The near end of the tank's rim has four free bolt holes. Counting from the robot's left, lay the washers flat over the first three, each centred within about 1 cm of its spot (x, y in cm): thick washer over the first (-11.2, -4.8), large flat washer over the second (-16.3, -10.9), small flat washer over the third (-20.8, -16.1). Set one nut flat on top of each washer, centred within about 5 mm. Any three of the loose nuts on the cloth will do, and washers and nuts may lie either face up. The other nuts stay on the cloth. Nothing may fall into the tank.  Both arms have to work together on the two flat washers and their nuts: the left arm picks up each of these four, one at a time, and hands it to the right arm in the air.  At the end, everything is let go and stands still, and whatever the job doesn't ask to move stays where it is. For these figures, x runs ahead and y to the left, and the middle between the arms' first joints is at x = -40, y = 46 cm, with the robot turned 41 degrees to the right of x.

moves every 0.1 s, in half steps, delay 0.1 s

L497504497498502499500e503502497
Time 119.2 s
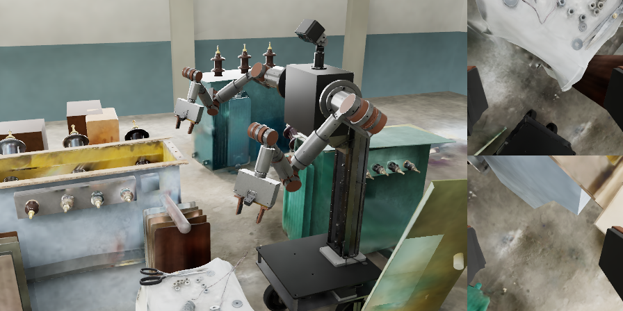C520 R436668810473595489416482551072e472653870 L516682597475596488415484550072e560670650

L490512488497510503500e511510493
L483526472492518505500e523520483
L479540460487526506500e537530475
L474554454485534507500e550536468
L473564452484536509500e561540461
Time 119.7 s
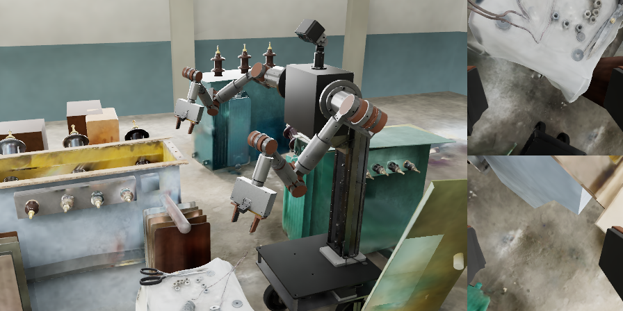C520 R436668810473596489416482551072e472653870 L511689591469594484425486564072e566675645

L473570452484540509500e572542456
L477574453483542511500e581540453
L484578458484542513500e590536453
L491576462484540513500e595532452
L501572464486536514500e597524453
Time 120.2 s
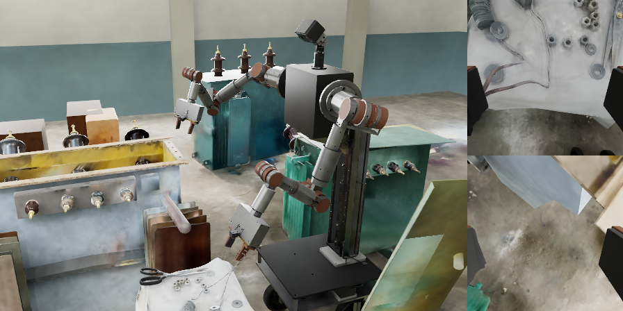C520 R436668810473596489416482551072e472653870 L503706580453587485453490588072e585685635

L508566467488532515500e597518453
L514558467490526515500e593510456
L520550469490522515500e587504460
L525540469490518515500e580500464
L526530471491514512500e569496468
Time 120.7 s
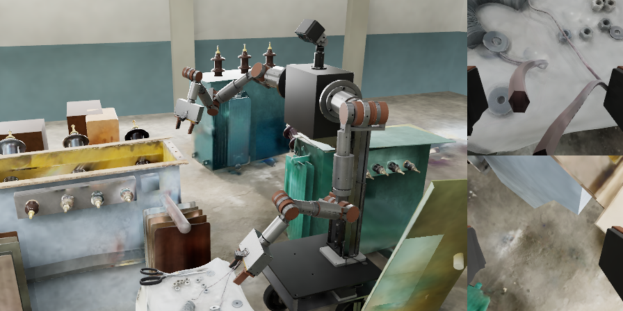C520 R436668810473596489416482551072e472653870 L505724570436576492483496598072e611689622

L524520475493508508500e552494475
L518512479495506507500e539494482
L511506489496504505500e521496491
L504500495e507500498
hold
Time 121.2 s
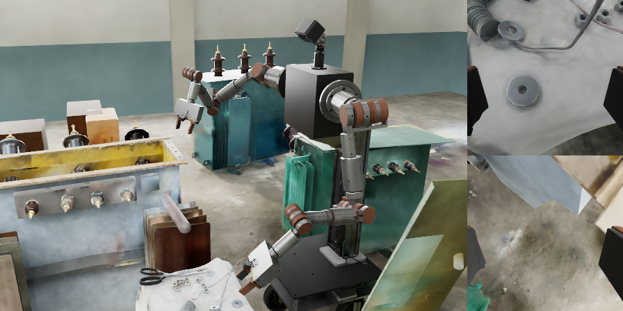C520 R436668810473596489416482551072e472653870 L509729565430571492488500599072e622688617

L496496500
L496496500
L498496499
hold
hold
L494506493500500500481
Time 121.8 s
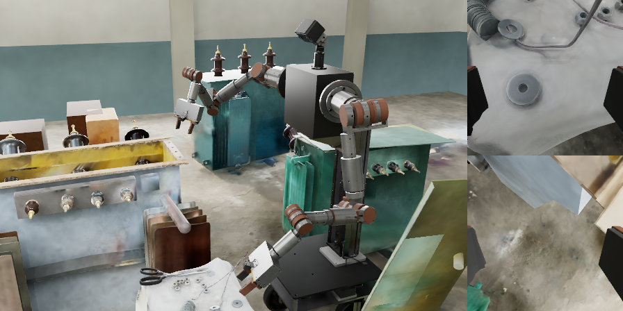C520 R436668810473596489416482551072e472653870 L510729565430571492489500599072e622687617

L489512489500500500481
L487512489500500500493
L489510489
L490510488
L491510490
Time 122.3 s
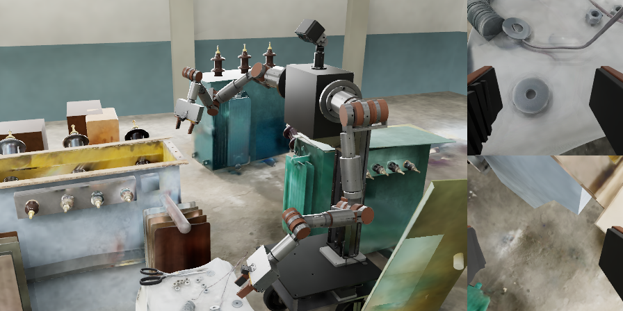C520 R436668810473596489416482551072e472653870 L508731562430571492488500599054e620687615

L493508491
L492506493
L492506493
L494506493
L496504494
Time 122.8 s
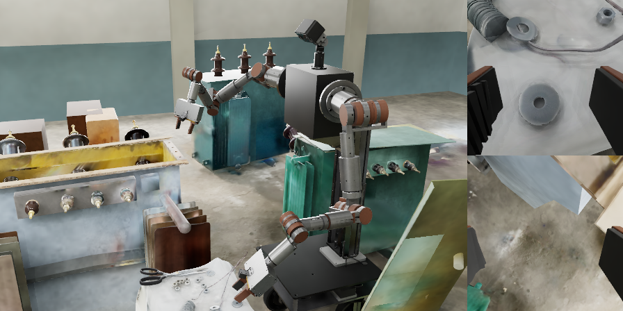C520 R436668810473596489416482551072e472653870 L506733560430571492488500599054e618687614

L495504496
L497506497
L498506499
L498506499
L498504499
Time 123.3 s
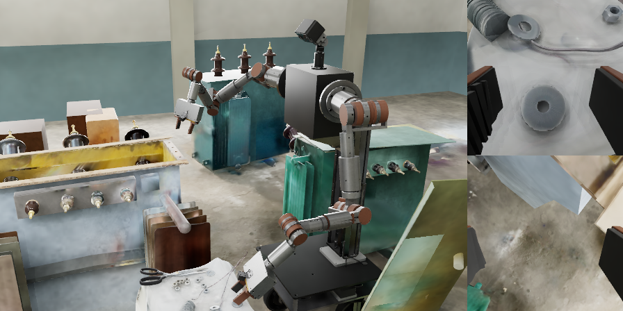C520 R436668810473596489416482551072e472653870 L505735559430571492488500599054e617686613

L498504499
L501504498
L501504498
L500506500
L498504499
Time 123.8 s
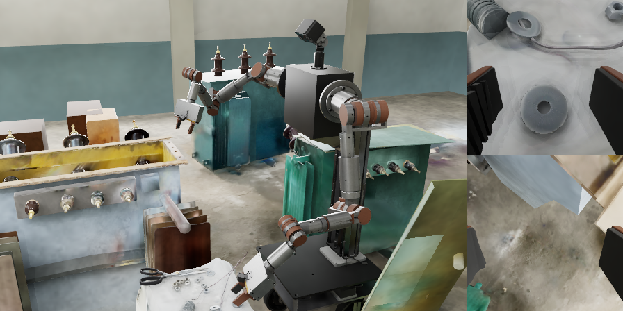C520 R436668810473596489416482551072e472653870 L505736559430571492488500599054e617686613

L498504499
L498504499
L500504500
L500504500
L499504497
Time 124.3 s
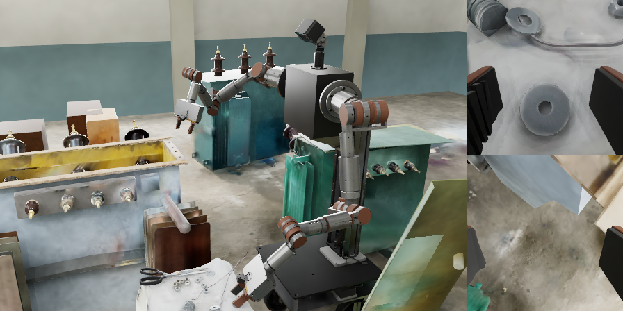C520 R436668810473596489416482551072e472653870 L505737559430571491488500599054e617686613

hold
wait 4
L500502500
L500506500
L498508499
L497506501
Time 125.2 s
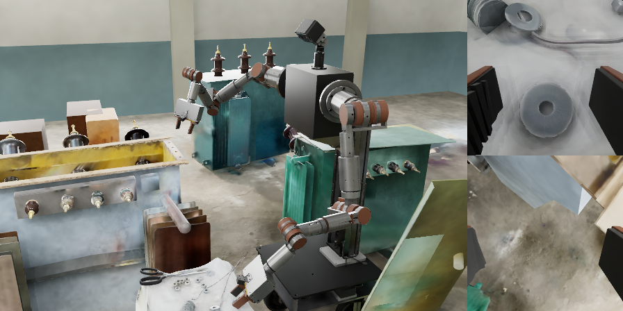C520 R436668810473596489416482551072e472653870 L504739559430571492488500599054e617686613

L498506499
L498504499
L498504499
L498502499502500501495
L497502501502500501495
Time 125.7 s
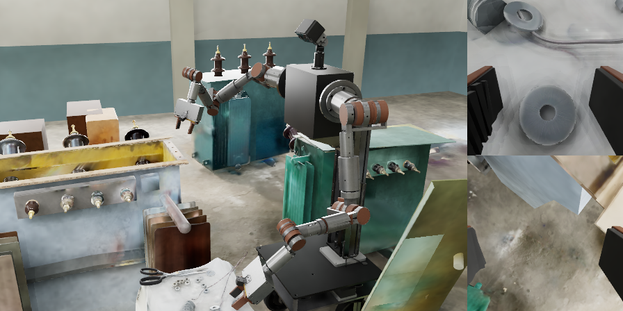C520 R436668810473596489416482551072e472653870 L504739558430571491488500599054e616686613

L500502500500500500491
L500502500501500498491
L500500500501500498491
L500500500500500500491
L500500500500500500491
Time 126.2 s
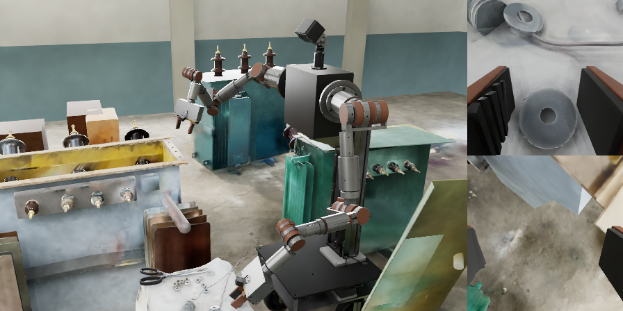C520 R436668810473596489416482551072e472653870 L503739558430571492489500599038e616686612

L500500500500500500491
L500500500500500500495
L500500500500500500495
L500500500500500500495
L500502500500500500506
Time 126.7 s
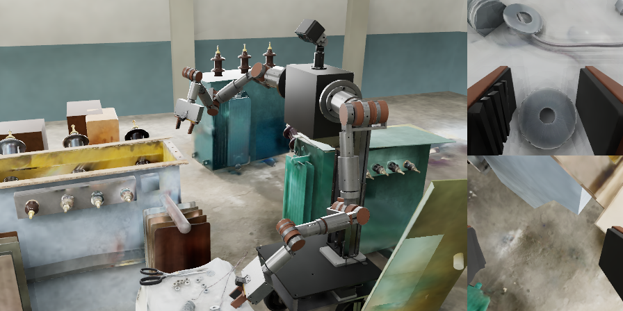C520 R436668810473596489416482551072e472653870 L503739558430571492489500599037e616686612

hold
L498502499
L500500500
L500500500
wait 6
L504484495
L507470492
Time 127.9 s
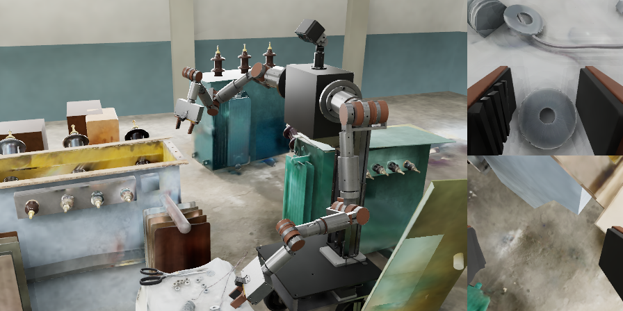C520 R436668810473596489416482551072e472653870 L503739558430571492488500599037e615686612

L500452513500504500500
L491442535500508500500
L480434561499512502500
L473434578499516502500
L470434585500518500500
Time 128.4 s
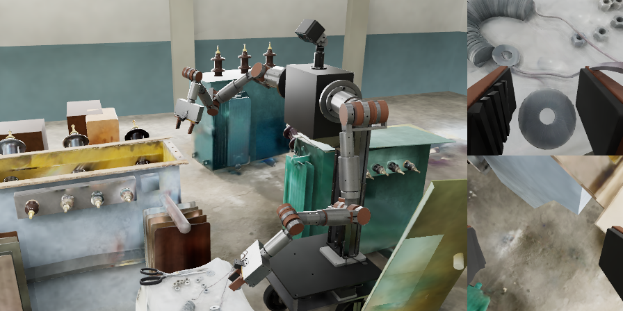C520 R436668810473596489416482551072e472653870 L501725567430571497496500600037e616686612

L470436585500516500500
L467436588499516502500
L468438591499518502500
L469436589499518502500
L467438588499518502500
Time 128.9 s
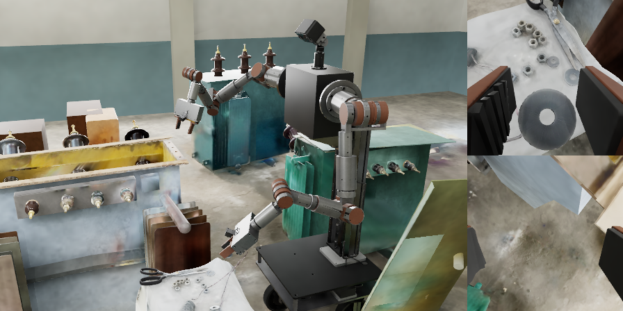C520 R436668810473596489416482551072e472653870 L494709591431571509512499599037e610686614

L466438590500516500500
L468438591500516500500
L466436592499518502500
L466438590499518502500
L466438590499518502500e433488524
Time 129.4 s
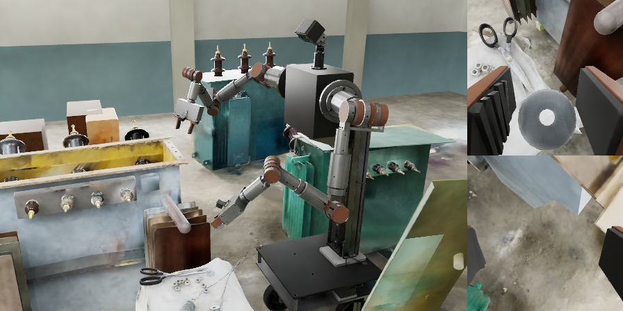C520 R436668810473596489416482551072e472653870 L486695612433572518526499597037e598685615

L468438593501518503500e429486529
L468438593501516503500
L468438593500516500500
L468438593500518500500
L466438590499518502500
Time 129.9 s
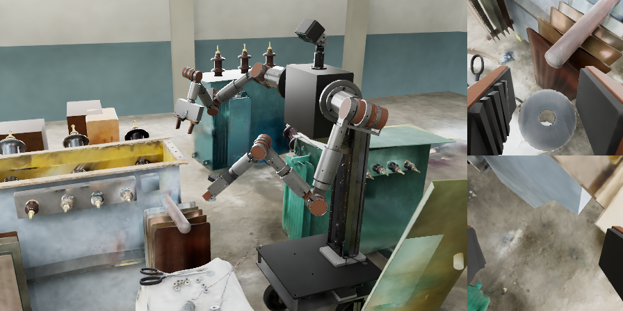C520 R436668810473596489416482551072e472653870 L477678639437572530542499591037e578680622

L468438593499518502500
L468438591501518503500
L468438593502518501500
L468440591500516500500e431454541
L468438593499516502500
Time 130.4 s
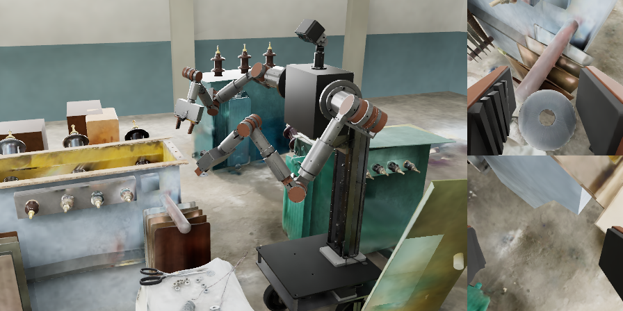C520 R436668810473596489416482551072e472653870 L469663663443571540556499583037e560670629

L470438591499518502500
L474446580500516500500
L477452568502512501500
L483466551500510500500e469460493
L488474538500508500500e476466478
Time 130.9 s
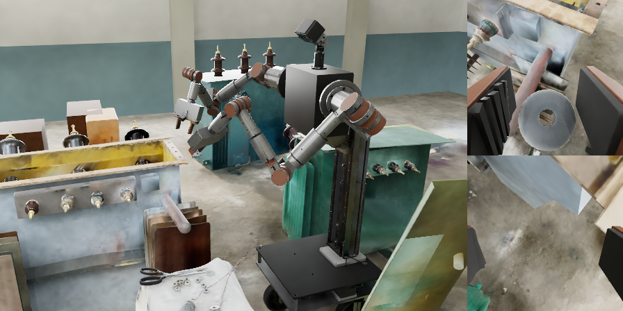C520 R436668810473596489416482551072e472653870 L462649684448571548567499574037e547659637

L493488514
L497496503
hold
hold
L495502513e498498506
L478512547503500499500e493492519
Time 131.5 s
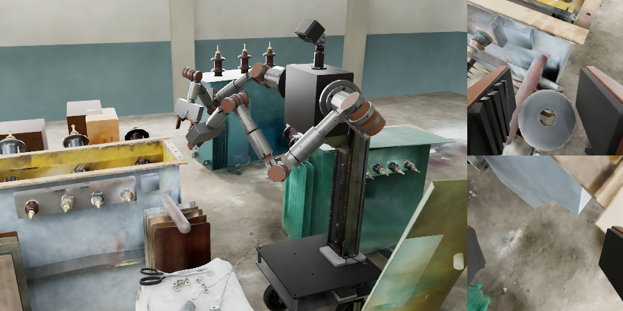C520 R436668810473596489416482551072e472653870 L460647688450571549569499572037e543654636

L463524589503500497500e485484535
L454536624502500494500e479474552
L451544642e475468561
L456548646e478466564
L464548636497500501500e481466561
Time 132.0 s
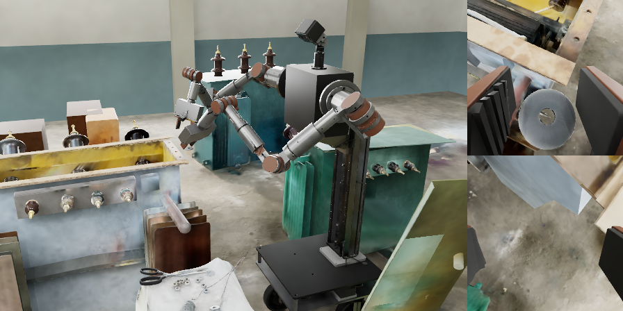C520 R436668810473596489416482551072e472653870 L449656716451571550568495573037e539649646

L473544618496500505500e485466556
L482534587496502505500e490474545
L491522552e493482530
L497506520e498492512
hold
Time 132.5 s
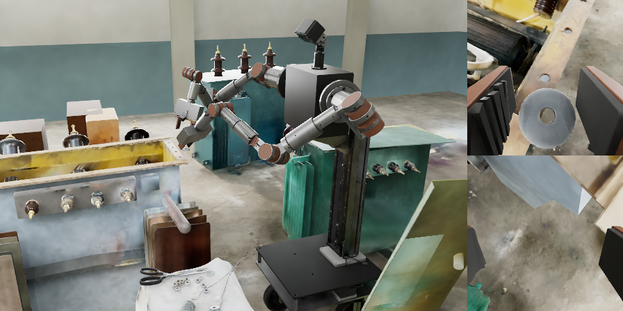C520 R436668810473596489416482551072e472653870 L444665739450571549569499572037e536643658

hold
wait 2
L492506505
L485514512
L484514513e484472492
L485514512e480466484
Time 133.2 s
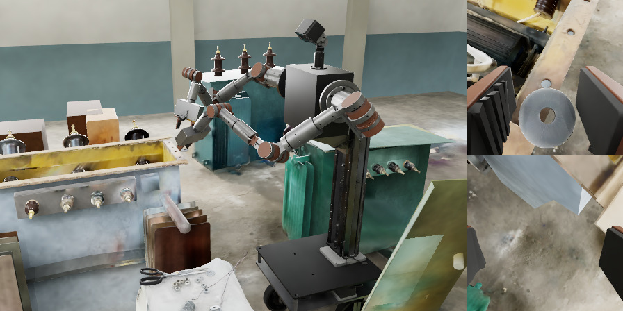C520 R436668810473596489416482551072e472653870 L442667741450571549569499573037e536641659

L483514506
L486512508
L491510507
L490508509e491476497
L491508507e489474494
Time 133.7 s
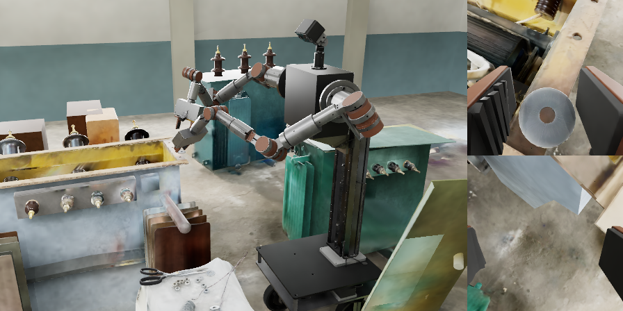C520 R436668810473596489416482551072e472653870 L438670744450571549569498573037e533636659

L490506503
L492506505
L494506504
L497506503
L497506501
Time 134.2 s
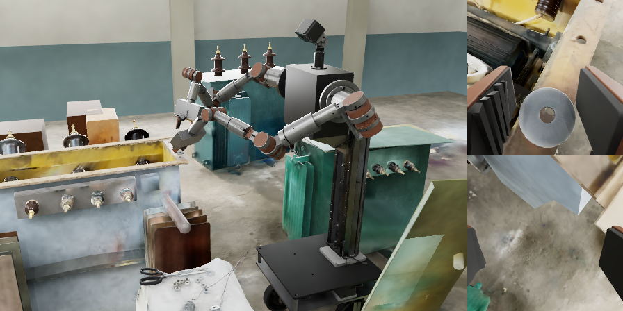C520 R436668810473596489416482551072e472653870 L436672745449571549569499573037e532633659

L499508502
L499508502
L499506502
L500504500
L500506500
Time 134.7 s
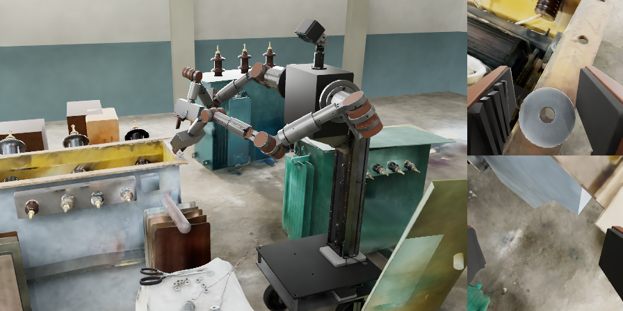C520 R436668810473596489416482551072e472653870 L436673745449571549569499573037e532632660

L498506499
L498504499
L499504502
L499504502
L499504502
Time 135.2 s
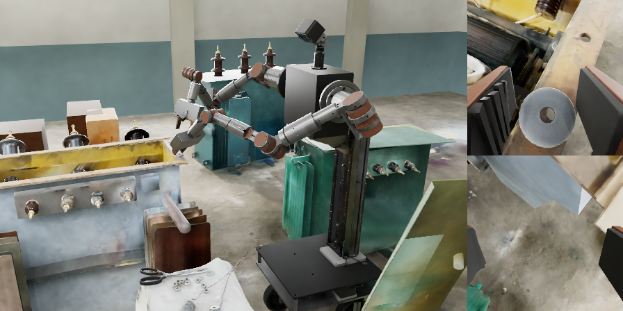C520 R436668810473596489416482551072e472653870 L435674745449571549569499573037e532633661

L500506500
L500506500
L498506499
L497504501
hold
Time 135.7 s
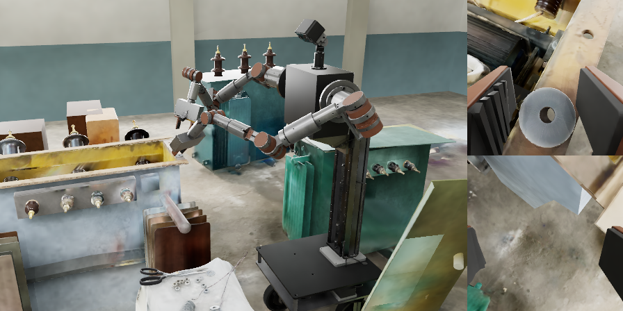C520 R436668810473596489416482551072e472653870 L435675745449571549569499573037e532633661

hold
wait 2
L504502501
L507506503
L504504501499500502517
L501502498497500501517
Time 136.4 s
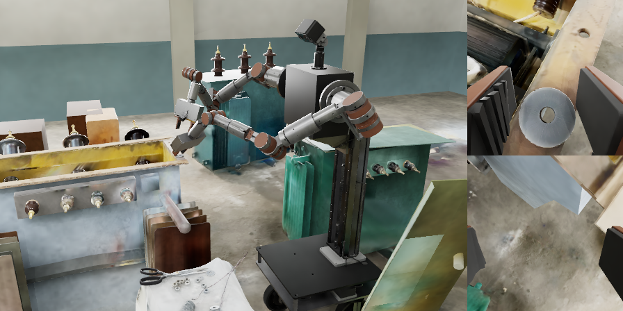C520 R436668810473596489416482551072e472653870 L436676746449571549569499573042e533634661

L500502500500500500506
hold
hold
hold
L501486496
L503472493
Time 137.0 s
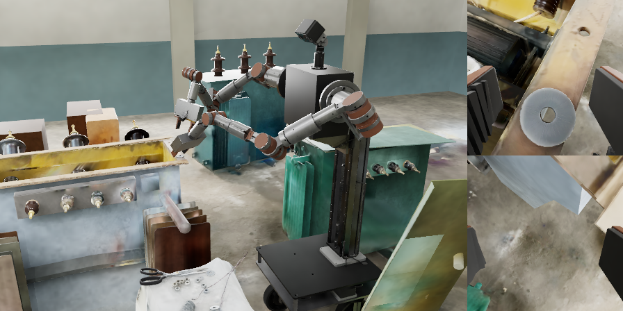C520 R436668810473596489416482551072e472653870 L436676746449571549569500572054e533634660

L507460477
L510450461
L513446441
L518440430
L518442423
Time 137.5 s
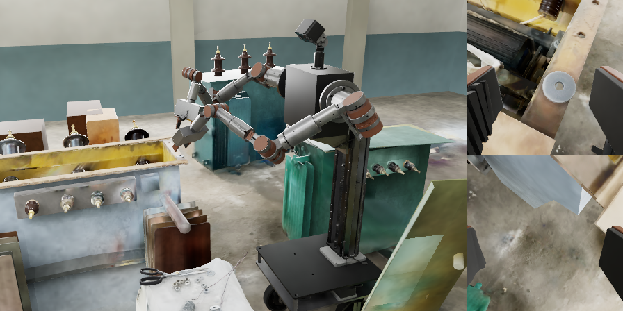C520 R436668810473596489416482551072e472653870 L439666738449571549569500572054e532634652

L518442423
L519444422
L520446422
L517454432497498501500
L514460439
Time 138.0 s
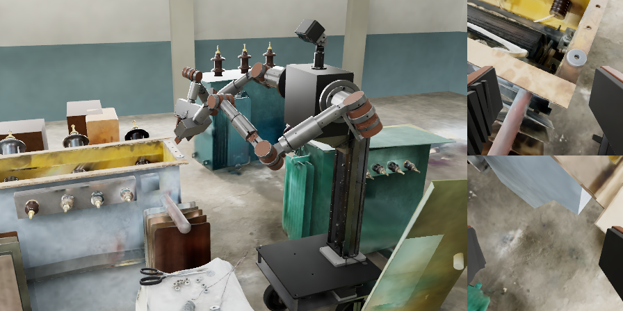C520 R436668810473596489416482551072e472653870 L445651718450571549569500572053e532633634

L510470455
L506478466
L504488484
L501496496
hold
